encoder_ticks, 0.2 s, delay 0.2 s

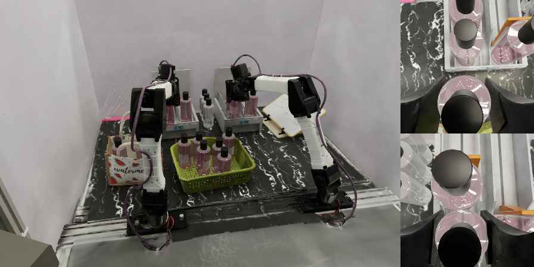R joints 25 124 109 -20 22 15, 559 -105 173, 85 -2 -53, -2 -100 1, 51. L joints -12 94 79 -18 -10 -5, 469 230 220, 85 0 -52, 0 -100 -1, 51. Camera -653 264 776, 83 -14 -54, -16 -99 0
2332,3457,3291,1818,2298,2215,51,1909,3121,2950,1846,1932,1987,51

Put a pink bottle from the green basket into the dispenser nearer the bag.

2332,3462,3297,1808,2296,2215,15,1909,3121,2950,1846,1932,1987,9
